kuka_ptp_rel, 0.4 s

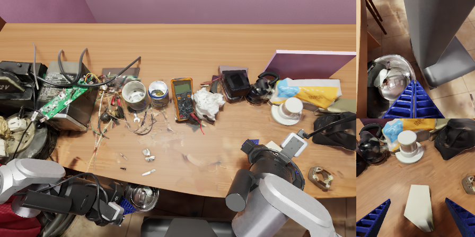R joints 2 -32 53 -118 32 89 6, 246 -247 77, 55 -42 -72, -60 -80 0, 103. L joints -35 56 -104 -80 -14 -24 73, 70 168 -27, -23 -67 -70, -93 38 -5, 4. Camera 133 4 703, 32 4 -95, 3 -100 -3

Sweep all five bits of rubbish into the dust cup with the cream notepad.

R: PTP_REL {A1 -0.48, A2 0.81, A3 0.57, A4 7.90, A5 0.67, A6 -5.95, A7 3.90}
R: GRIP(86.4)
L: GRIP(0.0)
